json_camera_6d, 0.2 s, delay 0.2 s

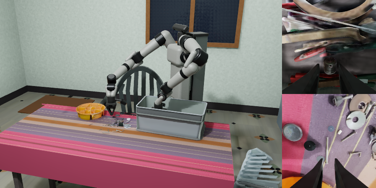R -211 140 1923, 0 94 34, -2 34 -94, 17. L 113 185 1774, 0 94 34, 94 11 -31, 29. Camera 835, 0 -94 -34
{"right": {"position": [-0.211, 0.140, 1.923], "rotation": [1.000, 0.009, -0.016, -0.018, 0.339, -0.941], "gripper": 0.017}, "left": {"position": [0.113, 0.185, 1.774], "rotation": [0.330, -0.326, 0.886, 0.944, 0.110, -0.311], "gripper": 0.029}}

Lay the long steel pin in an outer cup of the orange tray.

{"right": {"position": [-0.211, 0.146, 1.926], "rotation": [0.999, 0.015, -0.033, -0.036, 0.339, -0.940], "gripper": 0.017}, "left": {"position": [0.113, 0.185, 1.774], "rotation": [0.330, -0.326, 0.886, 0.944, 0.110, -0.311], "gripper": 0.029}}
